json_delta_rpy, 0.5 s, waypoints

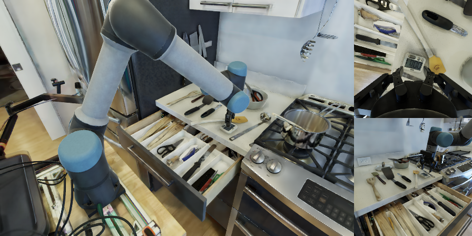R 644 -120 64, 12 5 -99, 94 31 13, 60. Camera -68 -505 632, 55 60 -58, 72 -69 -3

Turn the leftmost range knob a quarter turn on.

{"arm": {"position": {"x": -46.7, "y": -103.2, "z": 13.2}, "rotation": {"roll": -7.9, "pitch": -6.0, "yaw": 33.3}}}
